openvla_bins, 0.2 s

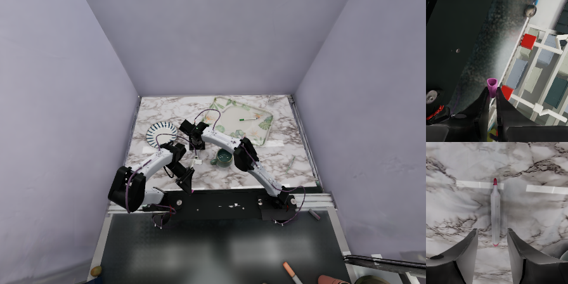R -100 44 1031, -13 22 97, 99 -3 14, 38. L -108 236 817, 68 71 19, 41 -16 -90, 11. Camera 959, 0 -49 -87

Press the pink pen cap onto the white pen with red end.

128 129 132 127 130 127 66 128 128 128 128 128 128 0
